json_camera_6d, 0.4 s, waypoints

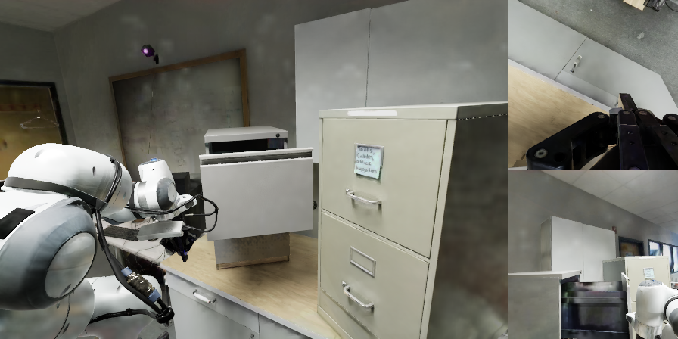R -234 295 845, 19 92 34, -97 13 19, 0. Camera 781, -5 -97 -23
{"arm": {"position": [-0.234, 0.295, 0.845], "rotation": [-0.126, 0.370, -0.921, -0.974, 0.133, 0.186], "gripper": 0.000}}

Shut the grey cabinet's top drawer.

{"arm": {"position": [-0.120, 0.195, 0.799], "rotation": [0.023, 0.656, -0.755, -0.981, 0.159, 0.109], "gripper": 0.000}}
